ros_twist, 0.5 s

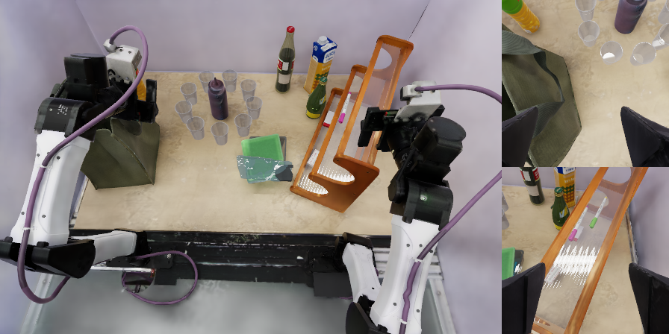R 254 -336 369, 97 -3 -24, 0 -100 9, 90. L 322 269 331, 79 -9 -61, -17 -98 -7, 90. Camera -144 -34 890, 46 1 -89, 2 -100 0

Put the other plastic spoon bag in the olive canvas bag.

right_twist: {linear: {x: 0.000, y: 0.000, z: 0.000}, angular: {x: 0.00, y: 0.00, z: 0.00}}
right_gripper: {position: 0.090}
left_twist: {linear: {x: 0.002, y: -0.120, z: -0.036}, angular: {x: 0.05, y: 0.14, z: -0.40}}
left_gripper: {position: 0.090}
